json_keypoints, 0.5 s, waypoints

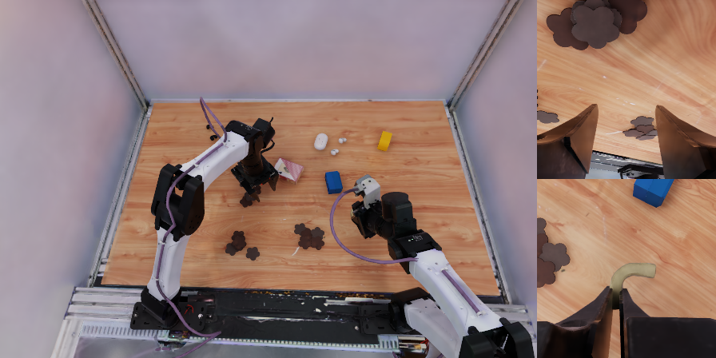R 253 -204 95, 67 43 -60, 55 -83 1, 9. L 351 57 68, 2 -4 -100, 61 -79 5, 53. Camera -144 -19 973, 51 6 -86, 2 -100 -5
{"right": {"points": [172.8, -256.4, 167.0, 245.4, -192.4, 94.6, 261.3, -216.5, 95.0]}, "left": {"points": [348.7, 61.8, 188.3, 373.7, 27.6, 70.2, 329.2, 85.5, 66.7]}}

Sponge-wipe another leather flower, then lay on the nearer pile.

{"right": {"points": [172.9, -256.5, 167.1, 247.9, -196.1, 94.8, 258.9, -212.8, 95.1]}, "left": {"points": [235.3, -74.2, 181.8, 262.2, -100.1, 62.1, 206.7, -52.4, 61.6]}}
